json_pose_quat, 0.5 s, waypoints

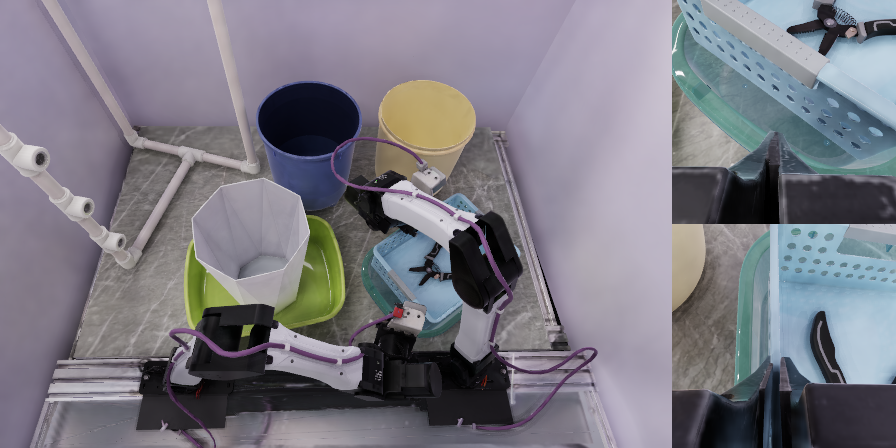R 331 -232 133, 44 -77 -47, -80 -57 18, 7. L 105 -150 102, 92 -29 -26, -29 -96 1, 0. Camera -170 16 954, 51 -4 -86, -2 -100 3
{"right": {"position": [0.331, -0.232, 0.133], "rotation": [0.304, 0.781, -0.351, 0.418], "gripper": 0.007}, "left": {"position": [0.105, -0.150, 0.102], "rotation": [0.093, 0.785, -0.116, 0.601], "gripper": 0.000}}

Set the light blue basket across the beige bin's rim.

{"right": {"position": [0.331, -0.236, 0.133], "rotation": [0.320, 0.778, -0.337, 0.423], "gripper": 0.000}}
